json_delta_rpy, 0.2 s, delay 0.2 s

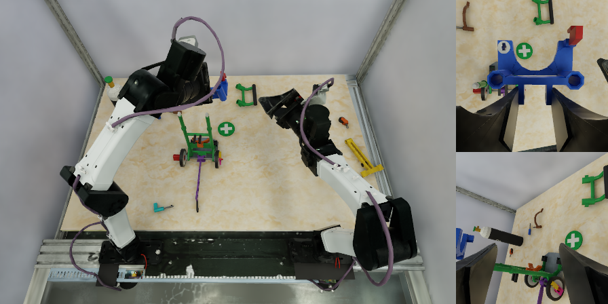R 396 -147 265, 91 41 -9, 16 -55 -82, 76. L 354 49 364, 77 -19 -61, -7 -97 22, 38. Camera -158 -46 946, 49 4 -87, 1 -100 -4

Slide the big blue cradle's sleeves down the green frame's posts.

{"right": {"position": {"x": 0.2, "y": 0.1, "z": 0.3}}, "left": {"position": {"x": -3.4, "y": 8.3, "z": -2.1}, "rotation": {"roll": 1.7, "pitch": 0.6, "yaw": 0.2}, "grip": 0.28}}
